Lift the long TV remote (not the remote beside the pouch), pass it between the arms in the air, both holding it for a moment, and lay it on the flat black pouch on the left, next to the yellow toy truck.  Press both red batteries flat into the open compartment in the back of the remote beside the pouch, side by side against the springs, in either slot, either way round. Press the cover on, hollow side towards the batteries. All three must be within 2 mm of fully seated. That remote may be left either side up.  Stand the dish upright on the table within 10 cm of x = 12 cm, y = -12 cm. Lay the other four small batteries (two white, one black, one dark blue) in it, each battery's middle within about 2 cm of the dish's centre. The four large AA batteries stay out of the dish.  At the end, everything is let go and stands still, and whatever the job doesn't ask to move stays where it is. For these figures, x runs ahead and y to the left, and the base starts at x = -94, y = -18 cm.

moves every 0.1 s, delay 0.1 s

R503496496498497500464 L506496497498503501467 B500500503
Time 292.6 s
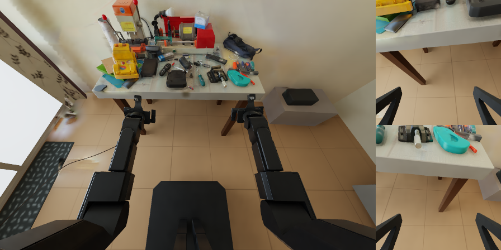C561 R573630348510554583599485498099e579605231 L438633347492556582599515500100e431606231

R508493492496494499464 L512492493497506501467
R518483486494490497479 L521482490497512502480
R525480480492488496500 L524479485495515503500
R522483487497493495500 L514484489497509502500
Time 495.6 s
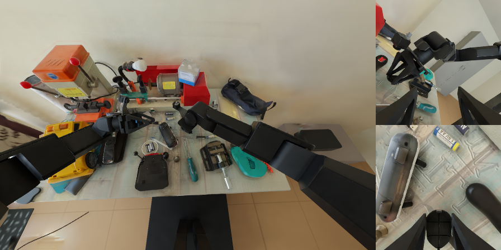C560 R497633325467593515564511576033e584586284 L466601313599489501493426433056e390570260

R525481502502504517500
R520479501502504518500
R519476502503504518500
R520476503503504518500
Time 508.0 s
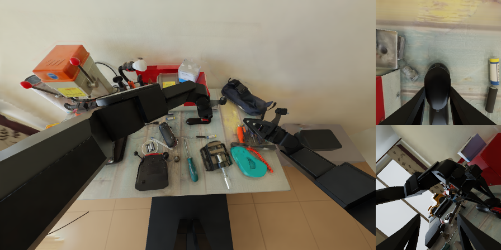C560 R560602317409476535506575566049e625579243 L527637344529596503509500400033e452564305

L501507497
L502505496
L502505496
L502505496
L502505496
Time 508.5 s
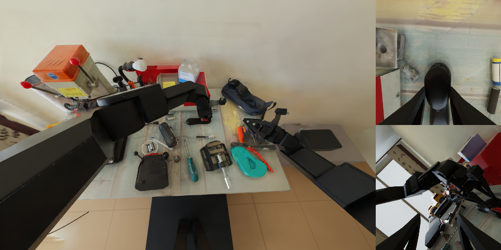C560 R560602317409477535506575566049e625579243 L527638344528596503510500400033e452564305

L501505497
L500505496
L500504497
L500503498
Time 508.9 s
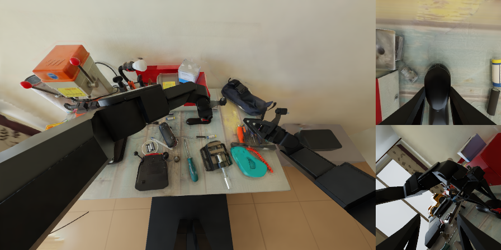C560 R560602317409477535507575566049e625579243 L527639344528596503509500400033e453564305

hold
hold
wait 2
L499503500500501501500
L498506500
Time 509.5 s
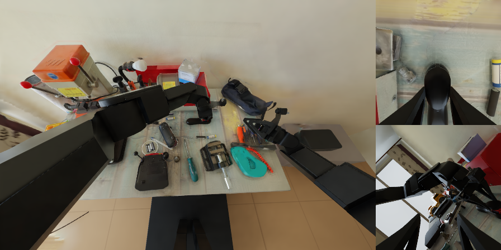C560 R560602317409477535506574566049e625579243 L527639343528596502509500400033e453565305

L497507500
L497507500500501501500
L497508500
L499507500
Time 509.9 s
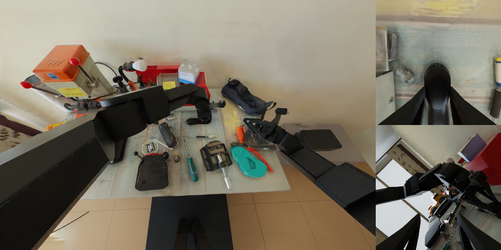C560 R560602317409477535506575566049e625579243 L527642343527596502507500400033e454565305

L499506500
L499507499
L499508499
L500508499
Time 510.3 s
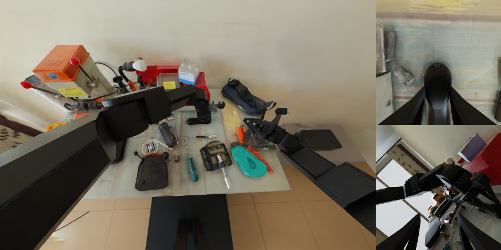C560 R560602317409477535506575566049e625579243 L527644344527596502507500400033e455565305

L498507498
L498505498
L497504498
L497504498
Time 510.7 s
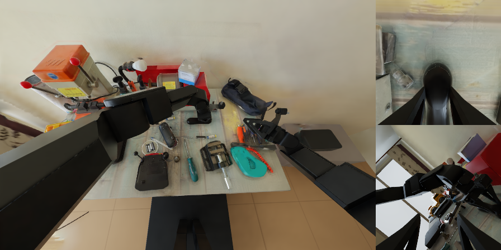C560 R560602317409477535506575566049e625579243 L527645344527596502507500400033e456565305

L497504498
L497504498
L498504498
L498504498
L498504498
L498504498
L498504498
L498504498
L498504498
L498504498499500501520
L498504498499500501520
L498503498500500501514
L498503498
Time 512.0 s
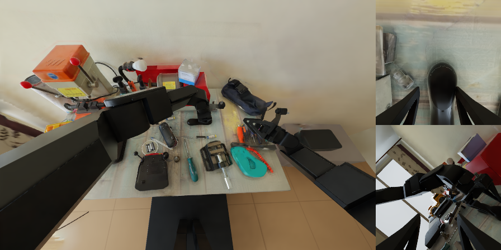C560 R560602317409477535506575566049e625579243 L527645344528596502508500400050e456565305

L498503497
L498503497
L498503497
L498500498
L498497500
L499493500
L502489501
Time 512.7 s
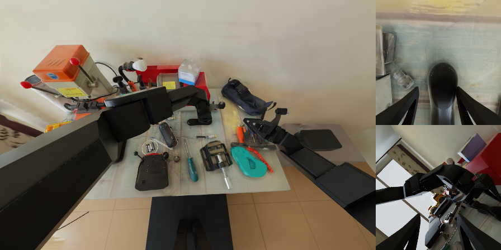C560 R560602317409477535506575566049e625579243 L527645344526596502508500400052e457565305

L506485501
L510481500
L511481501501501496495
L508485503501501496495
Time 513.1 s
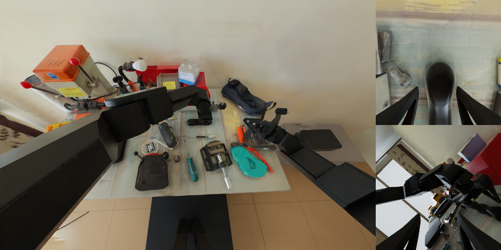C560 R560602317409477535506575566049e625579243 L527643342524597501507500400051e457565305

L504488505501500497492
L503488506501499497492
L503488505501499497492
L503488505501500497492
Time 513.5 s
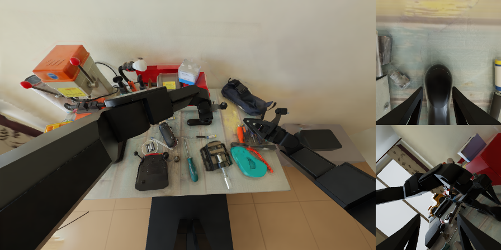C560 R560602317409477535506575566049e625579243 L528643342525597501507500400039e456565305

L501491505501500498492
L500493505501500499492
L500495504501500500492
L501495504501500500492
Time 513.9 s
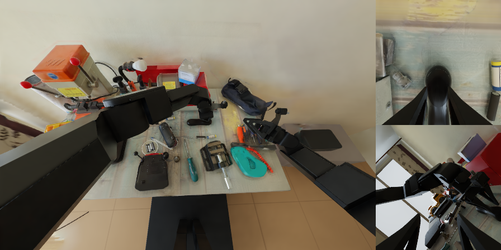C560 R560602317409477535506575566049e625579243 L529641342526596501507499400026e456565305

L501496504500500500492
L501497502500500500492
L500500502500500500492
L500501500500500500494
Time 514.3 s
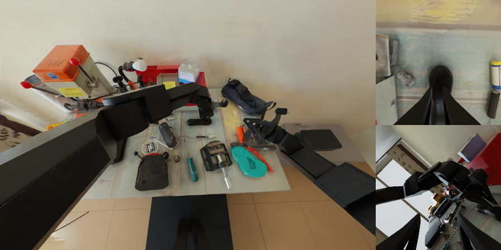C560 R560602317409477535506575566049e625579243 L529640343527596502507500400013e455564305

hold
hold
hold
hold
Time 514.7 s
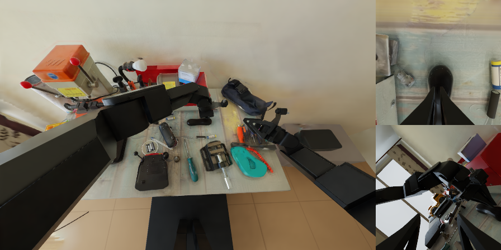C560 R560602317409477535506575566049e625579243 L529640343527596502507500400007e456564305

hold
L502506499
L503511499
L500514499
L502513496
L503512496
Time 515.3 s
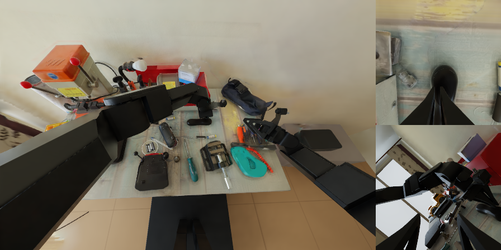C560 R560602317409477535506575566049e625579243 L528642345527596503508500400007e457564305

L502514495
L501511495
L500510494
L498510494
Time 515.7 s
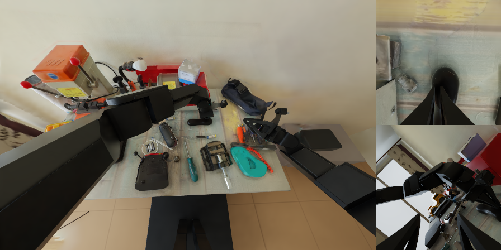C560 R560602317409477535506575566049e625579243 L529643345528596503508501400007e458564305

L498510494
L498510494
L498510494
L498504495
L498498496
L497491496499500501533
L498485496499501499533
L490476498500501499521
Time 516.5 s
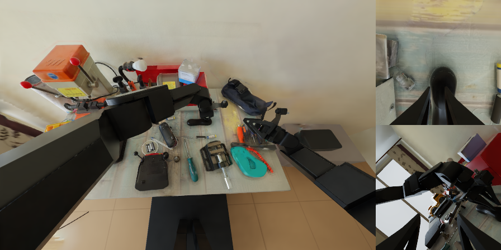C560 R560602317409477535506575566049e625579243 L529641344526597501507500400028e457564305

L482469500
L484468501
L489471499
L497483497
